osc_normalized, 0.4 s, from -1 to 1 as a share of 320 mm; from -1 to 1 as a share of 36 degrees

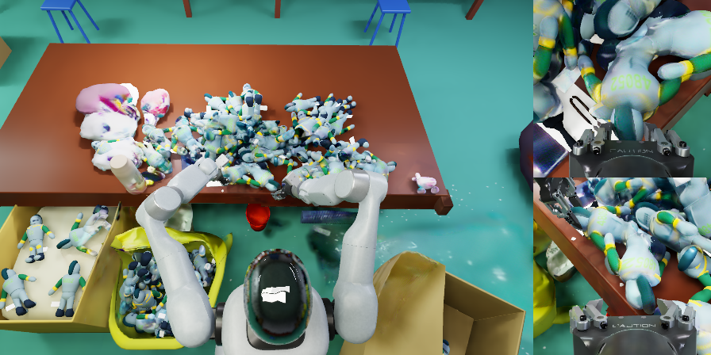R 612 -59 402, 49 40 -77, 71 -70 10, 80. L 699 195 344, 36 -17 -92, -72 -68 -16, 45. Camera -81 33 1673, 51 -3 -86, -4 -100 1

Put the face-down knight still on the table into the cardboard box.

[0.059, 0.003, -0.068, -0.001, 0.110, 0.012, -0.60, 0.000, 0.000, 0.000, 0.000, 0.000, 0.000, 1.00]
